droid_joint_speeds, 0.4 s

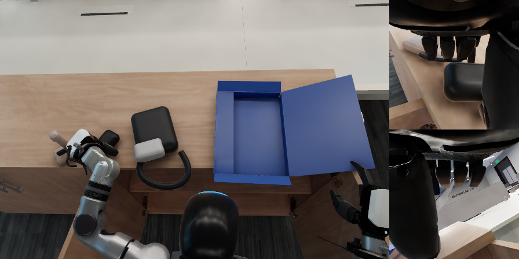R joints -1 -35 -67 -16 -4 -16 28, 289 -344 981, 78 33 -53, -62 31 -72, 91, tips 0 -75 196, 1 -179 207, 12 -114 113, 30 -118 109, 54 -128 112. L joints -86 92 -47 10 -7 70 -39, 356 411 906, 34 -16 -93, 42 91 -1, 79, tips -11 74 198, -14 159 205, -9 106 114, 9 110 112, 30 124 107. Camera 3 -3 1751, 46 11 -88, 13 -99 -6

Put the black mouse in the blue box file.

[0.00, 0.00, 0.00, 0.00, 0.00, 0.00, 0.00, 0.19, 0.000, 0.000, 0.000, 0.000, 0.000, 0.000, 0.000, 0.000, 0.000, 0.000, 0.000, 0.000, 0.000, 0.000, 0.000, -0.01, 0.00, -0.01, 0.01, 0.01, -0.02, -0.02, 0.12, 0.000, 0.000, 0.000, 0.000, 0.000, 0.000, 0.000, 0.000, 0.000, 0.000, 0.000, 0.000, 0.000, 0.000, 0.000]
